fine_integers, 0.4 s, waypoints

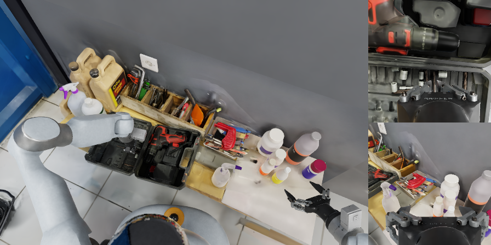R 297 -452 298, 74 31 -60, 38 -93 -1, 102. L 486 230 22, 0 -1 -100, -99 13 0, 13. Camera 22 -46 1209, 48 3 -88, 8 -100 1
29692,-45207,29778,-26148,-5048,-12985,10180,48591,22994,2154,20694,-23587,71,1254

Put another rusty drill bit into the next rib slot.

29692,-45207,29778,-26148,-5048,-12985,10180,48587,23110,1945,20700,-23620,38,0
